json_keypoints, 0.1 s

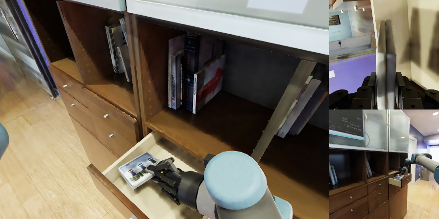R 640 -323 -12, -6 92 -40, -10 -40 -91, 18. Camera 458 -510 430, 59 49 -64, 64 -77 0
{"arm": {"points": [647.9, -433.3, 35.6, 642.2, -315.6, 5.6, 638.3, -330.9, -29.3]}}

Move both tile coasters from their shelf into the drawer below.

{"arm": {"points": [647.9, -429.7, 12.9, 640.9, -315.7, -25.5, 638.9, -323.9, -44.0]}}
